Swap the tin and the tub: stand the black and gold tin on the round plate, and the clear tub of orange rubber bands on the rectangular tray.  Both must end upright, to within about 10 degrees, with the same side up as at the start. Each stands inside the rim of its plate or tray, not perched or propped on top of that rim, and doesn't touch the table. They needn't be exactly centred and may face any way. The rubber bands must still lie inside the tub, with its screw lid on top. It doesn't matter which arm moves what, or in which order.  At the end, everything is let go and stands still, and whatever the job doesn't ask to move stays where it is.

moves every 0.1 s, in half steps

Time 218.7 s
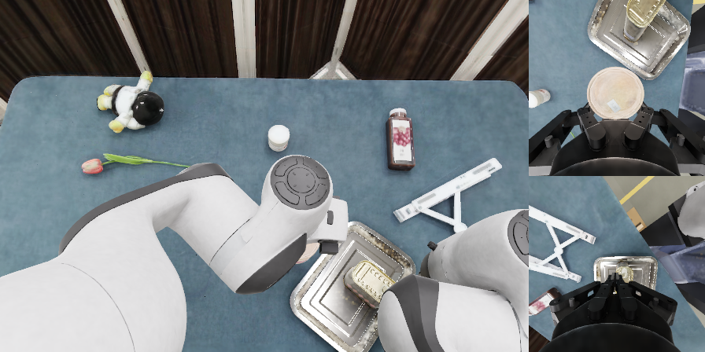C567 R566669269502600499436501423001e546542173 L508679292500600503489503401074e445545223

R458512507502502504540
R443526508503502505540
R438538507501504506540
R440542507502504508540
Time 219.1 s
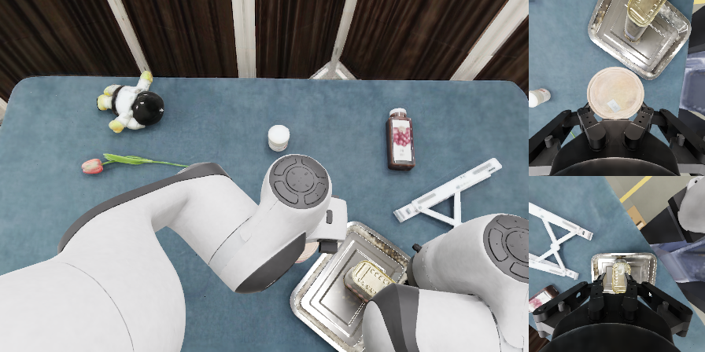C567 R561671269503600500436502424043e546542173 L507679293500600503489503401074e445545223

R450542509500504509540
R462540509499504510536
R472538511499504510524
R476536511500504509512
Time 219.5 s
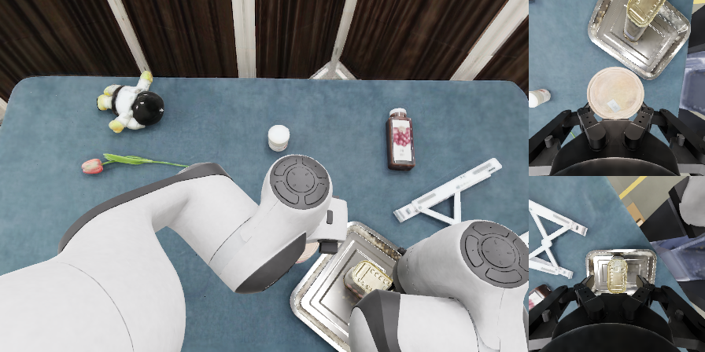C567 R557676270502600500435502424084e547541177 L508679293500600503489503401074e445545223

R478534510499504507500
R477532508499504507500
R477530508499502507500
R478530510499502507500
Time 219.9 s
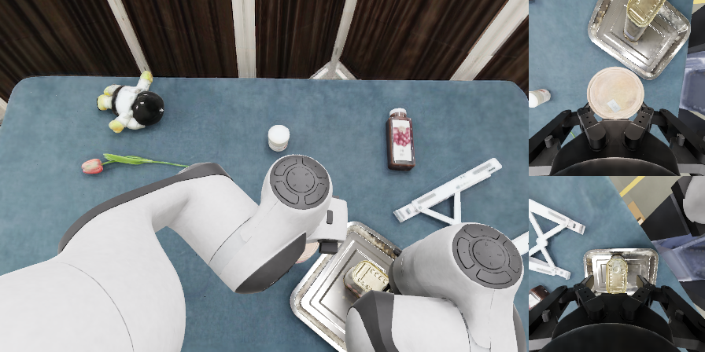C567 R557679270502600500435502424085e547541180 L508679293500600503489503401074e445545223

R480524509499504507500
R481520508499504507500
R481514508499504507500
R481512508499504507500
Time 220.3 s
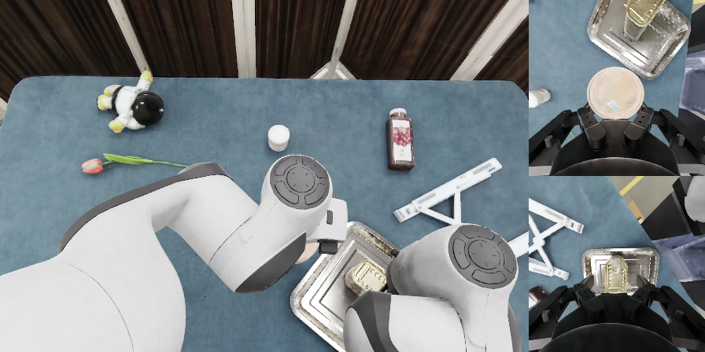C567 R556680270502600500435501424085e548541182 L508679293499600503489503401074e445545223

R481510508499504507500
R482510510499504507500
R486510508
R490506507
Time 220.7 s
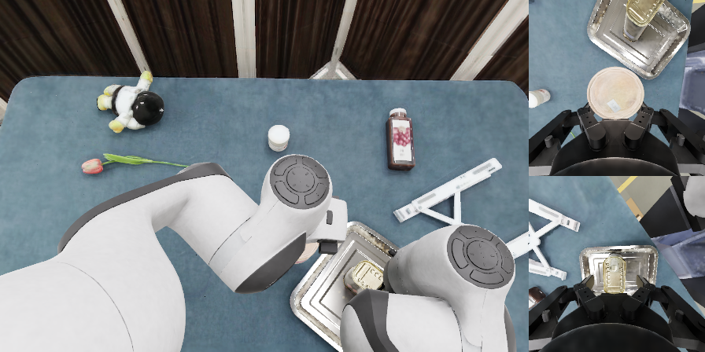C567 R554681270500600500433500425085e548540184 L507680293499600503488503401074e445545223

R495504507
R499500507
R501498506
R502496504
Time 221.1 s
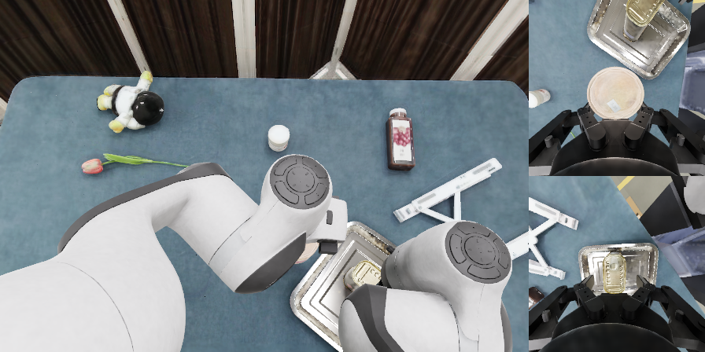C567 R554682271499600500433499426085e548540185 L507680293499600503488503401074e445545223

R503496501
R504498498
R503498496
R503498496
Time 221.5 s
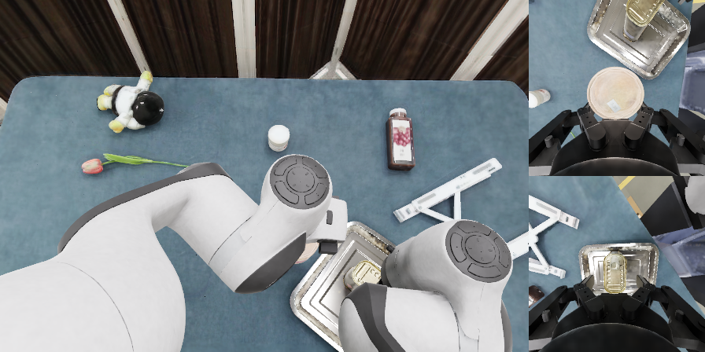C567 R554682271499600500434499425085e548540186 L507680293499600503488503401074e445545223

R503498496
R503498496
R503498496
R503498496
R503498496
R503498496
R503498496
R504498498
R504498498
R503510501
R501522502501502497500
R499534503
R498546505
R497556506
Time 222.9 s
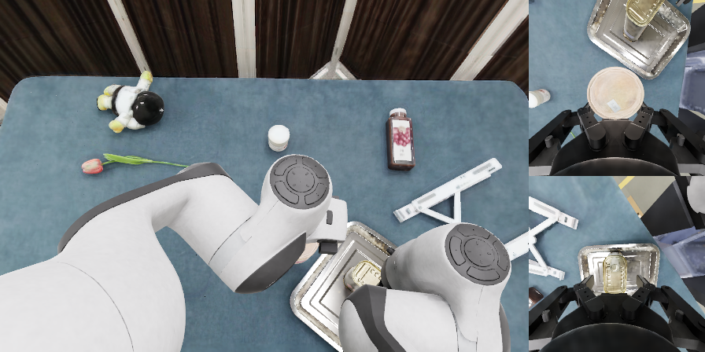C567 R554684271499600500434499425085e549540188 L507680293499600503488503401074e445545223

R497558506
R497548506
R496544505
R496536505
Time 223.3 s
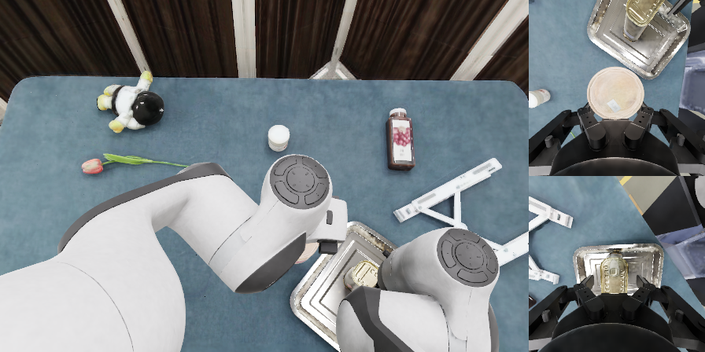C567 R554690270498600500433498426085e550541195 L507680293499600503488503401074e445545223

R495532507
R497530506
R497530506
R497532506
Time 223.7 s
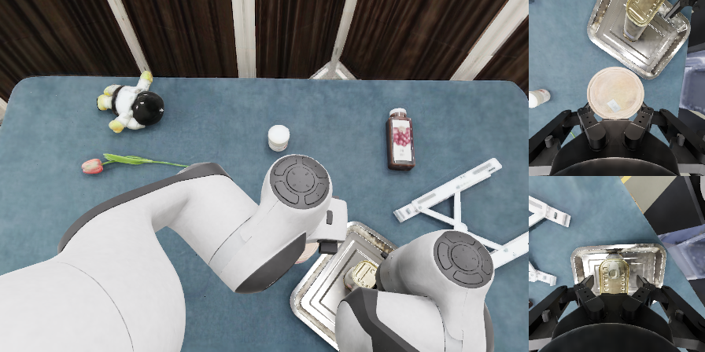C567 R554692270498600500433498425085e551541198 L507680293499600503488503401074e445545223

R496530505
R494526506
R494520506
R492516507
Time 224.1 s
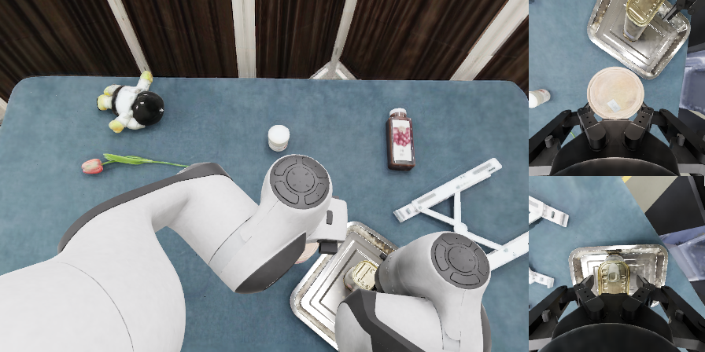C567 R554694270498600499434498425085e551541201 L507680293499600503488503401074e445545223

R493514508
R493512508
R494512506
R496510505
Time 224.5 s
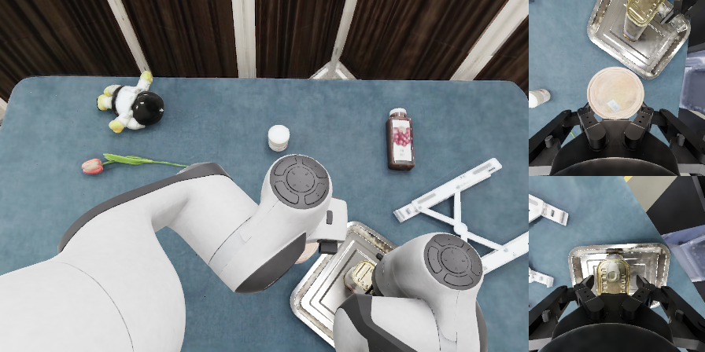C567 R554695270499600500434500425085e551542202 L507680293499600503488503401074e445545223

R497506504
R500502504
R500498504
R502496504
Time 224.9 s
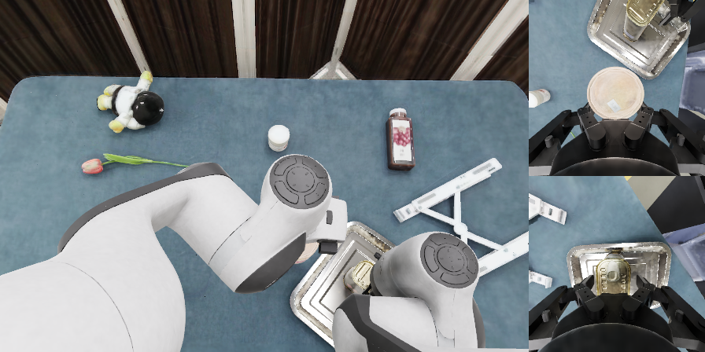C567 R553696271500600500433500426085e552542204 L507680293499600503488503401074e445545223

hold
hold
hold
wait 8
R501498497500500500460
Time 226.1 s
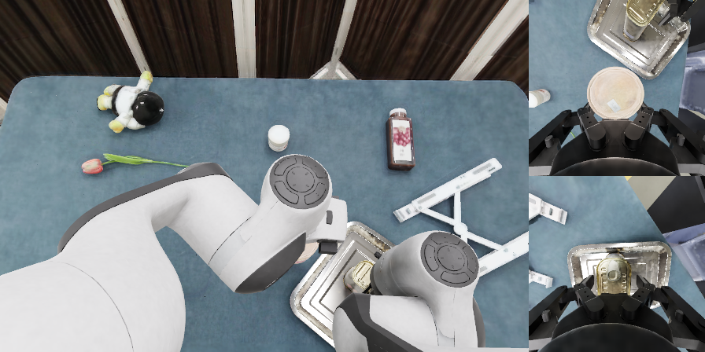C567 R554696271500600500433500426084e552542204 L507680293499600503488503401074e445545223

R502498499502500499460
R502498499502500499460
R502498499502500499460
R502498499502500499460
